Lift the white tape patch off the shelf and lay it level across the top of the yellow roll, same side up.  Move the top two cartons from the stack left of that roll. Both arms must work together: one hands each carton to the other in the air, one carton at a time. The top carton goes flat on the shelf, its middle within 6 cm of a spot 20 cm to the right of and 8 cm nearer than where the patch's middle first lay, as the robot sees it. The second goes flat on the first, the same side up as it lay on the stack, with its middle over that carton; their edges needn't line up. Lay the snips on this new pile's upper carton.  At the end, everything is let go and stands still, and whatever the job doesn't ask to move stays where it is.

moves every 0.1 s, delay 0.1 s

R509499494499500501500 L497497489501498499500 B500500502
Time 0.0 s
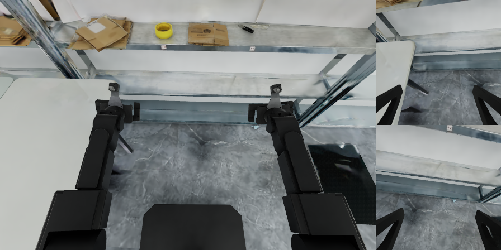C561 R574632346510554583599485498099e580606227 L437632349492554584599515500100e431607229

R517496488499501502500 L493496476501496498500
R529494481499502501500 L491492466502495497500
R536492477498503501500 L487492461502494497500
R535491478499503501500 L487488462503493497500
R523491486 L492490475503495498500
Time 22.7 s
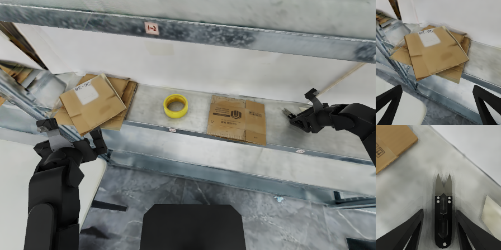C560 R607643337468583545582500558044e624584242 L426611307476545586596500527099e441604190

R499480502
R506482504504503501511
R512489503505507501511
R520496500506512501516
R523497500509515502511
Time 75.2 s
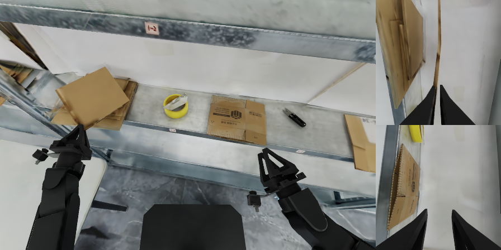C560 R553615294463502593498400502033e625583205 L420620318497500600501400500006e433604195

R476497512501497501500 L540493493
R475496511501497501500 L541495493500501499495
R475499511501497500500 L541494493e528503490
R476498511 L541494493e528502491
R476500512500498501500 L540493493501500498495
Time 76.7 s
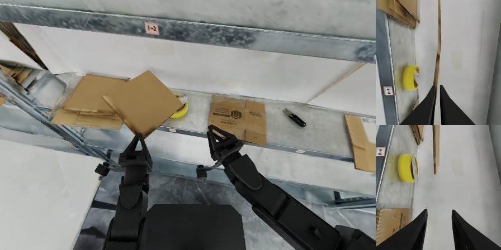C560 R517613312449500586500400500033e603602225 L470614307492500600499400500006e458603184

R488505513 L523498495500503501495
R491504513 L517499495e486501502
R493507513 L518500497500502500495e483502505
R493505515 L521500497500506501495
R494503512 L513502498500504501495
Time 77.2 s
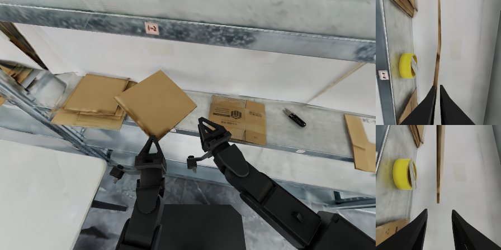C560 R512613319449500586499400499033e598605230 L478613305494500600499400500006e456603184

R496506510 L511501498500503501495e485502506
R496507509 L512502498499503501495e483503507
R496505508 L512502498500504502495
R497505507 L508501500
R497505506 L509501500
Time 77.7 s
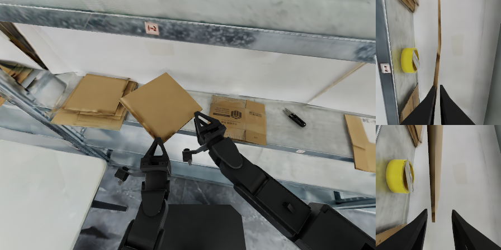C560 R509613323449499586499400499033e595606235 L482613303495501600499400501006e452604185

R497505507 L510501500500503501495e487503508
R498504506 L509501500500503501495e484503509
R500504503 L508501501500504501495
R501505501 L502502501
R501506500498500500467 L503502501
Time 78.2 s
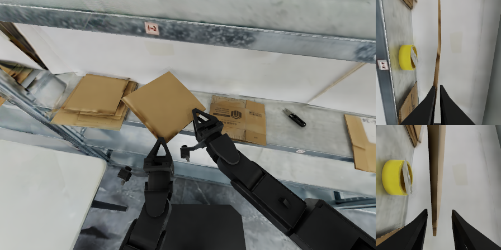C560 R508612325449499586499400498033e593606236 L484613303496500600499400500006e451604187

R501506500498500500467 L503502501
R502505500498500500480 L503501501
R501504500499500500495 L502501500
R501504500499500500495
R501504500499500499495
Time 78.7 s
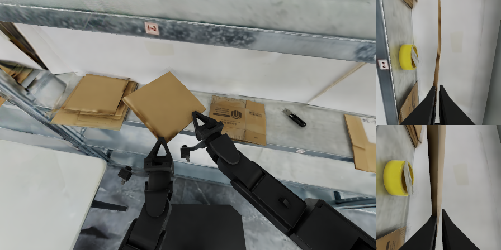C560 R508613325449500586500400500006e593606236 L484613303497501600500400501006e450604187

R501503500
R501502500
hold
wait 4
L501500500500500500521
L501500500500500500521
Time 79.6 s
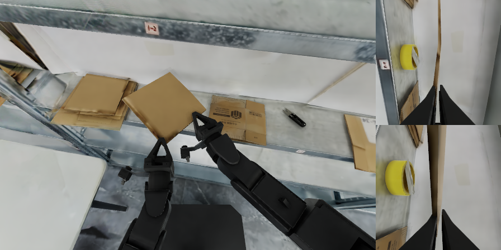C560 R508614325449501586499400500006e593606236 L484614303497501600500400501009e449604187

L500500499500500500517
R500497500 L497501500e493501503
R500496500 L497501495e491499499
R500497500 L500501491
R506498498501501501495 L499500480
